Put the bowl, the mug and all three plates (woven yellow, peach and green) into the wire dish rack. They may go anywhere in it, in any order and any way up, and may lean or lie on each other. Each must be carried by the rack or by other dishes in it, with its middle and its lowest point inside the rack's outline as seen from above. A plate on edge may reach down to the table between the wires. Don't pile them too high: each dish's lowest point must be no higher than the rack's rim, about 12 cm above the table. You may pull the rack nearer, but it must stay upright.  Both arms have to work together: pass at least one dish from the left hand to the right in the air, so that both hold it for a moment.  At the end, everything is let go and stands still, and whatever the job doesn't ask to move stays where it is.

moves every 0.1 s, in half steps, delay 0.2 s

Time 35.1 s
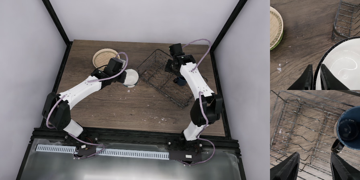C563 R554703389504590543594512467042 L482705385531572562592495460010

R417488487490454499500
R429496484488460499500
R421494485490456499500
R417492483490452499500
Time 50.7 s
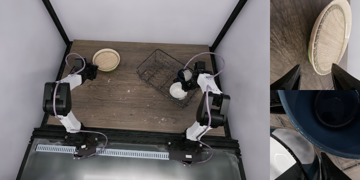C563 R579731372486596522594506534014 L435729408528568568530426561042

L510510495496498494500
L508506498
L508502498
L508502498
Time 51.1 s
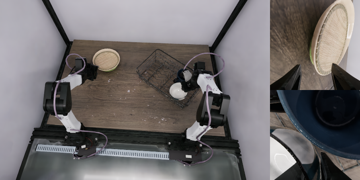C563 R579732372486596522594506534014 L435730408528568567527427563042

L508502498
L508502498
L508504498
L506502498
L504502498
L504502498
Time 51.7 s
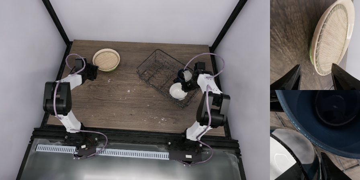C563 R579732371485596522594507533014 L435730408528568567526427563042

L504502498
R498500500500500500518 L515516513
R500500500500500500518 L524528531
R500500500500500500517 L529532540
R502498500 L527522548
R504476498 L519504553506498502500
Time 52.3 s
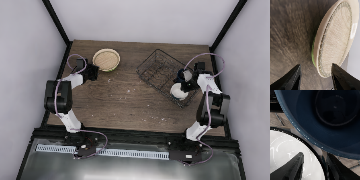C563 R579732372485596522594508533031 L438735409530570565526429565042

R504452500 L516496557510498501500
R506422500 L509494544508498503500
R506396502 L504494526506496504500
R506408500 L499490514504496504500
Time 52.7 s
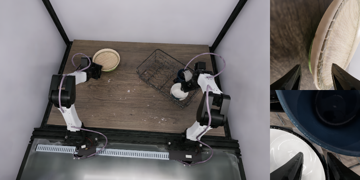C563 R579729372484596522594508532031 L441738416531569565526428564042

R494414474 L499486514506496504500
R483422453 L499486512506498504500
R483436453 L499486512506498504500
R473436446 L499488512504498504500
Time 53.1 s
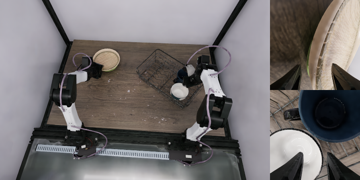C563 R579718371484596523594508532031 L441738416531569565526428565042

R464446440 L499488512504498504500
R460454434 L499488512504498504500
R470470444 L499488510504498504500
R479484445492500497500 L499488510504498504500
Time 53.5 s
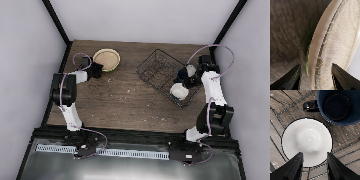C563 R574708365484595526594508533031 L441738416531569565526428564042

R483494451490500497500 L499488510504498504500
R481496453492500495500 L499488510504498504500
R483492457494500494500 L499488510504498504500
R488490463496500494500 L499488510
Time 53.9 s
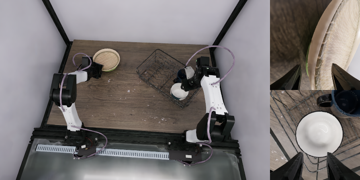C563 R571706360483595524594509532031 L441738416531569565526428564042

R494494466494500492500 L500490508
R494496468494500492500 L498494504
R494498468494498492500
R496498470494500492500
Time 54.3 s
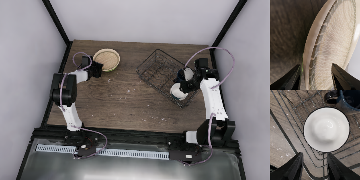C563 R568704356482595525594510532031 L441737417530569566526427564042

R500498474496500492500
R503500478495500490500
R505502482495498490500
R505504484495498490500
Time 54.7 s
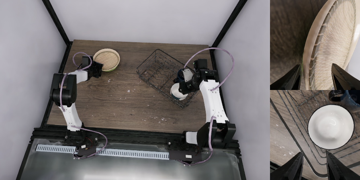C563 R567703354481595525594510532031 L441737417530569566526427564042

R507504486495498490500
R507504486495498490500
R507504488495498490500
R507504488495498490500
R507504488495498490500
R507504488495498490500
R507504488495498490500
R507502488496498492500
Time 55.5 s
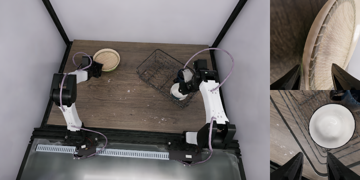C563 R567703354482595524594510532031 L441737417529569566526427564042

R505502492498500494500
R504500496
hold
hold
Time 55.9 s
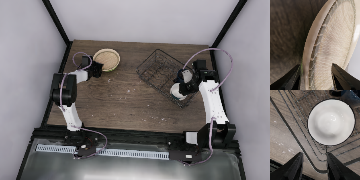C563 R567703353485596522594508532031 L441737417529569566526427564042

hold
hold
L500500500500500500460
L500500500500500500460
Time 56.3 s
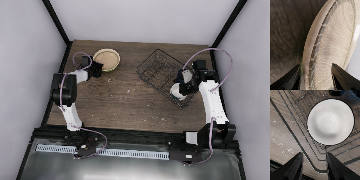C563 R567703353485596522594507532031 L441737417529569566526427563042

L500498502502500500473
L502498500500500500476
L502498500500500500476
L502498500500500500476
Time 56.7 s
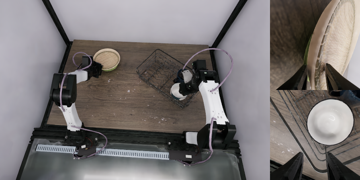C563 R567703353485596523594507532031 L441737417529569566526428564024

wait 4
L502472504506500498490
L502446506510500497490
L503418510514500495490
L503392512518500495490
L513378511520504493478
L523362515526508492478
L555346511526520492478
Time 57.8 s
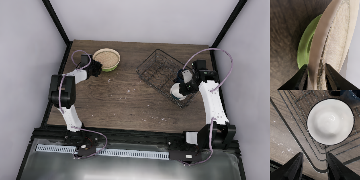C563 R567703353485596523594507532031 L441731416529569566526428564023

L586340503524530493490
L578370501522528493490
L591378488518534493490
L595384478514538493490
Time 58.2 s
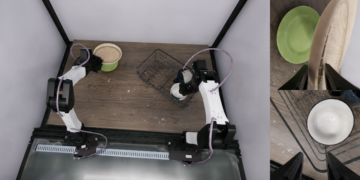C563 R567703353485596523594507532031 L449715417534566567531425558022

L607376475510542495490
L585386485514534493490
L593382480515538491490
L597392474511540491490
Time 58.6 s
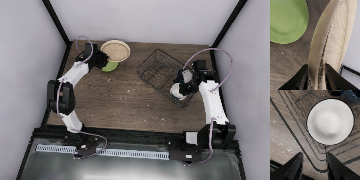C563 R567703353485596523594507532031 L462704414543566561540425553022

L610386467508544494490
L620404470510548493490
L623444472507550492490
L612494471500546494490
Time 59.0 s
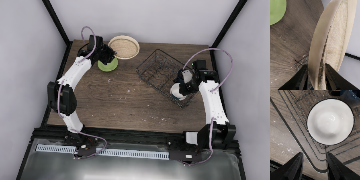C563 R567703353485596523594507532031 L475688410553564556548423543022

L601528476494542496490
L601528480498540496490
L605512481504542494490
L581490489507534490490
